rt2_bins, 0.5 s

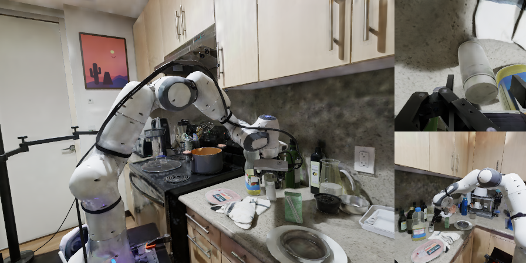R 718 28 42, 25 23 -94, -68 73 0, 72. Camera 32 -665 411, 41 90 -11, 90 -42 -6

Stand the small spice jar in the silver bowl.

0 132 132 116 128 128 128 48
